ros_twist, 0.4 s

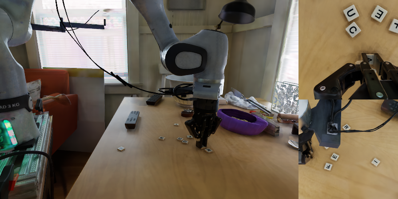R 549 -229 15, -2 2 -100, 100 2 -2, 17. Camera 168 -660 316, 39 88 -27, 91 -41 0

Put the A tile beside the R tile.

twist: {linear: {x: 0.000, y: -0.006, z: 0.000}, angular: {x: 0.00, y: 0.00, z: -0.01}}
gripper: {position: 0.008}
